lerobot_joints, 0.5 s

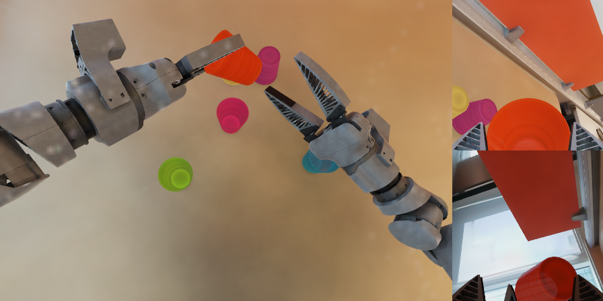R joints -66 -27 -7 -91 123 -40 18, 514 -65 238, 73 67 14, -10 31 -95, 85. L joints 52 32 0 -112 -105 51 20, 553 48 251, 59 -72 -37, -12 -53 84, 82. Camera 298 61 626, 23 -5 -97, -4 -100 4
{"right_j1.pos": -65.6, "right_j2.pos": -27.3, "right_j3.pos": -7.4, "right_j4.pos": -91.2, "right_j5.pos": 122.6, "right_j6.pos": -40.4, "right_j7.pos": 18.0, "right_grip.pos": 71, "left_j1.pos": 52.0, "left_j2.pos": 31.8, "left_j3.pos": -0.2, "left_j4.pos": -111.6, "left_j5.pos": -105.0, "left_j6.pos": 50.8, "left_j7.pos": 20.3, "left_grip.pos": 68}

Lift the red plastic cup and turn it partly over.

{"right_j1.pos": -65.6, "right_j2.pos": -27.3, "right_j3.pos": -7.4, "right_j4.pos": -91.2, "right_j5.pos": 122.6, "right_j6.pos": -40.4, "right_j7.pos": 18.0, "right_grip.pos": 67, "left_j1.pos": 58.4, "left_j2.pos": 20.4, "left_j3.pos": -0.9, "left_j4.pos": -116.0, "left_j5.pos": -113.8, "left_j6.pos": 39.2, "left_j7.pos": 31.4, "left_grip.pos": 64}
